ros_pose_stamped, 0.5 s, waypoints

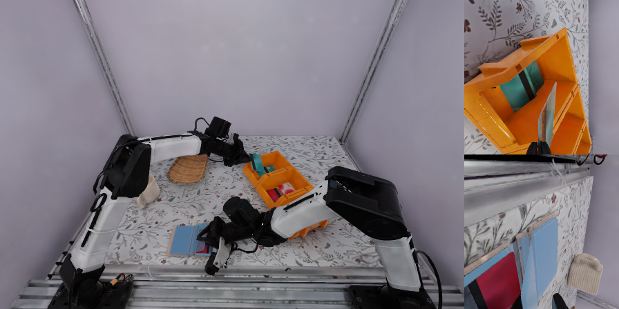R 153 116 46, 5 85 -52, 4 52 86, 19. L 450 -39 126, 24 -77 -59, -9 -62 78, 1. Camera -169 8 666, 77 2 -64, 2 -100 -1
right_pose: {position: {x: 0.1529, y: 0.1163, z: 0.0460}, orientation: {x: 0.030, y: 0.870, z: 0.491, w: 0.014}}
right_gripper: {position: 0.0194}
left_pose: {position: {x: 0.4496, y: -0.0386, z: 0.1265}, orientation: {x: 0.890, y: 0.015, z: 0.129, w: 0.437}}
left_gripper: {position: 0.0009}

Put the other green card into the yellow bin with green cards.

right_pose: {position: {x: 0.1480, y: 0.1222, z: 0.0403}, orientation: {x: 0.022, y: 0.876, z: 0.481, w: 0.011}}
right_gripper: {position: 0.0203}
left_pose: {position: {x: 0.4623, y: -0.0533, z: 0.1101}, orientation: {x: 0.898, y: 0.024, z: 0.139, w: 0.417}}
left_gripper: {position: 0.0000}
